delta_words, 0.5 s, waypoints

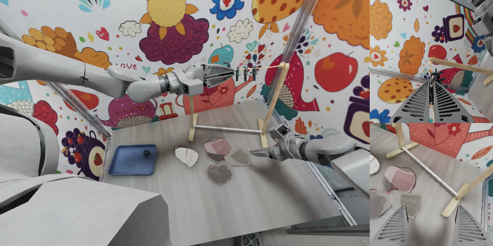R 274 676 337, -20 83 53, 83 -14 53, 119. L 120 354 478, 94 16 31, -5 94 -32, 6. Base. Head 15 54. Camera 818, -11 80 59, 99 14 0

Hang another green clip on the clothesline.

R right 0 tipaway 0 L down 8 away 6 tipnear 1 open 17 B500500500
